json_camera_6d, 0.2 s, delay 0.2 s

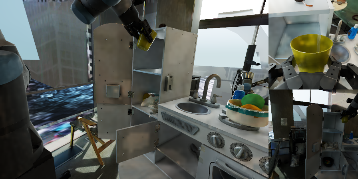R 49 -230 612, 56 53 63, 58 29 -76, 66. Camera 235, 4 -97 -24
{"arm": {"position": [0.049, -0.230, 0.612], "rotation": [0.587, -0.796, 0.150, 0.585, 0.288, -0.758], "gripper": 0.066}}

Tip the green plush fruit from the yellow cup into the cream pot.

{"arm": {"position": [0.099, -0.219, 0.688], "rotation": [0.435, -0.896, 0.086, 0.654, 0.249, -0.714], "gripper": 0.026}}
